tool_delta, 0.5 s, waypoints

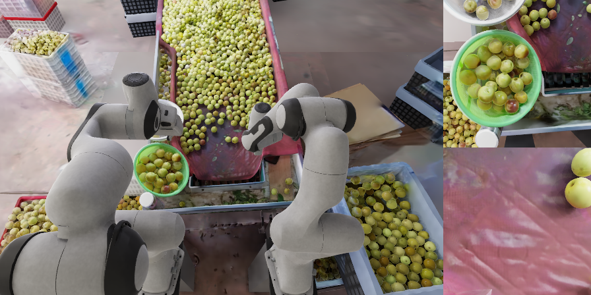R 186 1118 750, 0 100 5, -5 -5 100, 53. L -221 772 536, -1 100 3, 100 1 -2, 78. Camera 1242, 1 84 54, 100 -2 0

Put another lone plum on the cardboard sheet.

R578581554506500501501
